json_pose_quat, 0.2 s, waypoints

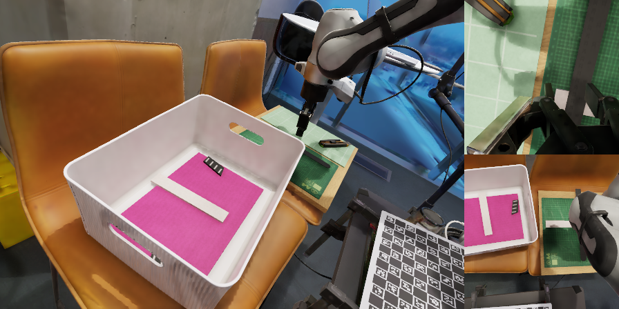R 587 -304 84, -15 -9 -99, -19 98 -6, 41. Camera 455 442 440, 33 -73 -60, -77 -57 27
{"arm": {"position": [0.587, -0.304, 0.084], "rotation": [0.077, 0.093, -0.992, 0.037], "gripper": 0.041}}

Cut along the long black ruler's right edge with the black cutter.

{"arm": {"position": [0.566, -0.342, 0.099], "rotation": [0.150, 0.190, -0.967, 0.075], "gripper": 0.042}}
